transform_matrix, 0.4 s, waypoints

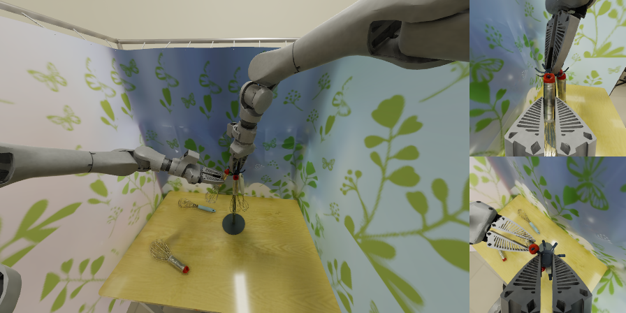R 555 16 412, 22 16 -96, 59 -81 0, 26. L 554 87 353, 21 -85 -48, -98 -18 -10, 25. Base. Camera 48 23 775, 87 0 -50, 0 -100 0
right matrix: 0.775 0.592 0.220 0.555 0.569 -0.806 0.165 0.016 0.275 -0.003 -0.962 0.412; gripper: 0.026
left matrix: 0.003 -0.978 0.210 0.554 -0.489 -0.185 -0.852 0.087 0.872 -0.100 -0.479 0.353; gripper: 0.025
base: 0.000 0.000 0.000

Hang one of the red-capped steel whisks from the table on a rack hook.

right matrix: 0.774 0.595 0.218 0.555 0.571 -0.804 0.166 0.017 0.274 -0.004 -0.962 0.412; gripper: 0.020
left matrix: 0.003 -0.978 0.210 0.555 -0.450 -0.189 -0.873 0.084 0.893 -0.092 -0.440 0.351; gripper: 0.015
